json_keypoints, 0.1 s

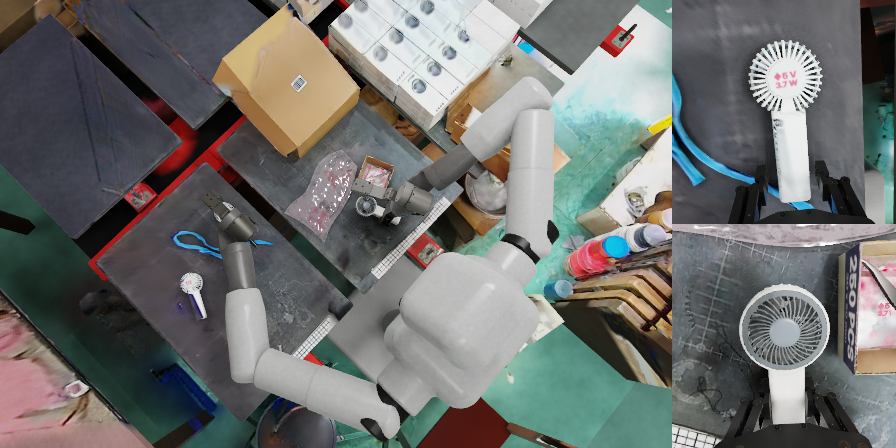R 290 -168 29, 20 7 -98, 35 -94 0, 28. L 566 157 28, 24 -1 -97, -4 -100 0, 44. Camera 177 160 1357, 15 -15 -98, -74 -68 0
{"right": {"points": [266.8, -176.1, 146.4, 281.9, -145.0, 29.0, 298.9, -190.1, 29.1]}, "left": {"points": [537.2, 158.1, 144.7, 564.7, 124.9, 28.2, 567.4, 189.3, 28.3]}}

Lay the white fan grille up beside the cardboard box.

{"right": {"points": [265.3, -176.9, 137.9, 282.2, -150.3, 20.6, 295.5, -186.0, 20.6]}, "left": {"points": [537.3, 156.5, 138.1, 564.8, 124.6, 21.7, 567.3, 185.4, 21.6]}}
